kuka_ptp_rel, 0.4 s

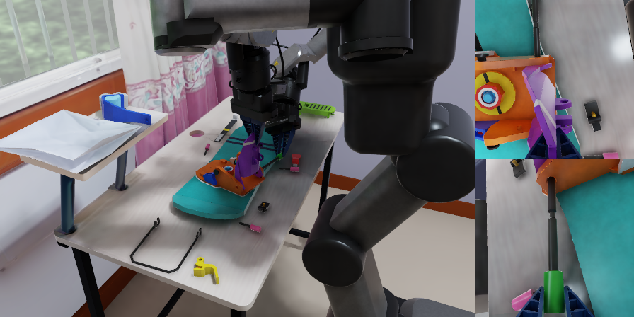R joints -32 -62 64 -77 48 -56 10, 229 -160 38, -19 76 -62, 84 -19 -50, 15. L joints -86 41 -86 -119 -102 -66 -84, 247 9 159, -3 -17 -99, -97 24 -1, 4. Camera -64 816 601, 35 -79 -50, -91 -41 0

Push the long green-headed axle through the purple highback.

R: PTP_REL {A1 -1.18, A2 -1.21, A3 1.03, A4 -2.48, A5 1.18, A6 1.25, A7 3.12}
R: GRIP(0.0)
L: GRIP(0.0)
